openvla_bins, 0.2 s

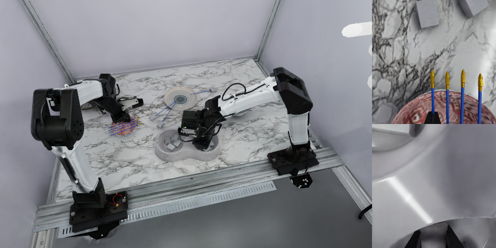R 63 94 864, -11 55 83, 39 -74 54, 23. L -264 -18 896, 31 45 84, 46 70 -55, 1. Camera 768, 0 -60 -80

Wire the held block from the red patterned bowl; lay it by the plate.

128 128 128 128 128 128 25 128 128 128 128 128 128 0
